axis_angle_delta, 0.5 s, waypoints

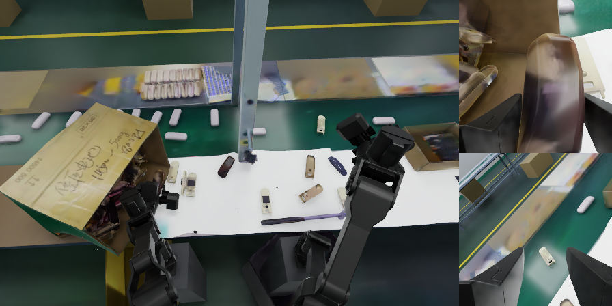R 221 -357 374, 82 -46 -34, -58 -64 -51, 32. L 264 279 57, 89 -2 -46, -11 -98 -17, 39. Camera -154 27 894, 55 -3 -84, -5 -100 0

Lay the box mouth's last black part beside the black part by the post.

right position: -0.5 0.2 0.8; rotation: -0.54 -0.83 -0.16 1.9; gripper: 3.2
left position: 3.3 -6.1 1.7; rotation: -0.61 0.33 -0.72 11.7; gripper: 3.3
